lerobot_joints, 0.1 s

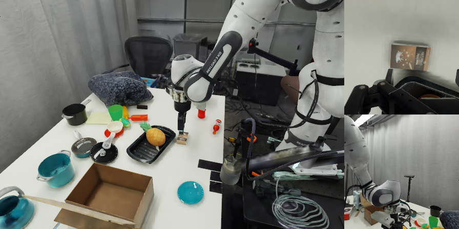R joints 9 14 -11 -139 5 152 -12, 484 -26 89, -3 -1 -100, -11 99 -1, 87. Camera 352 686 686, 20 -79 -58, -97 -25 0
{"j1.pos": 8.8, "j2.pos": 14.3, "j3.pos": -11.0, "j4.pos": -138.8, "j5.pos": 4.7, "j6.pos": 151.8, "j7.pos": -11.8, "grip.pos": 100}

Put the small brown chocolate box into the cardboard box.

{"j1.pos": 7.5, "j2.pos": 15.5, "j3.pos": -10.1, "j4.pos": -139.3, "j5.pos": 6.3, "j6.pos": 155.0, "j7.pos": -14.7, "grip.pos": 100}
